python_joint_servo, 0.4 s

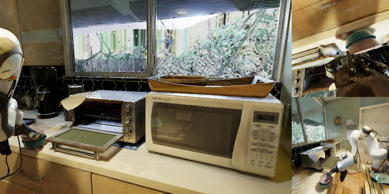R joints -43 33 80 -137 -122 130 136, 532 314 69, 79 9 -61, 7 97 23, 6. Camera 27 -604 434, 86 47 -18, 48 -88 -1
arm.servo_j([-0.752, 0.569, 1.400, -2.392, -2.132, 2.272, 2.370])
arm.gripper.move(0.006)

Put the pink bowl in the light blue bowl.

arm.servo_j([-0.690, 0.603, 1.346, -2.385, -2.177, 2.218, 2.419])
arm.gripper.move(0.000)
